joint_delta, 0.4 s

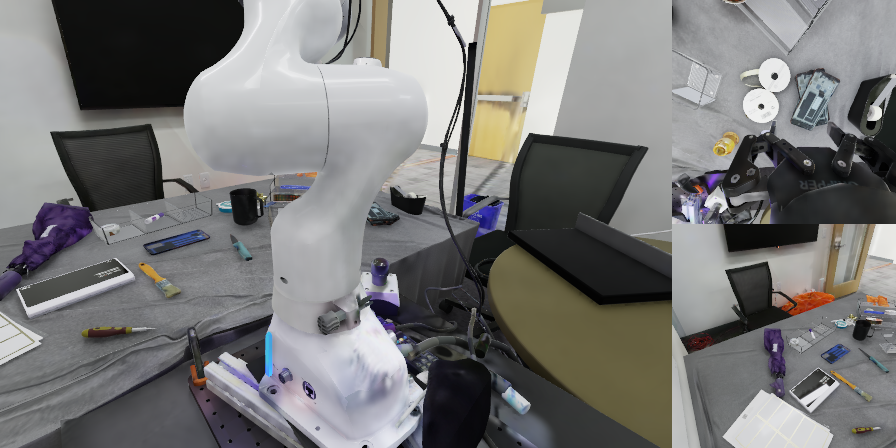R joints -21 37 -31 -100 25 133 118, 447 -507 140, 2 -4 -100, -6 -100 4, 88. Camera -315 224 433, 72 -58 -38, -63 -78 0

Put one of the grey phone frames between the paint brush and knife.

R430680503712566425683500
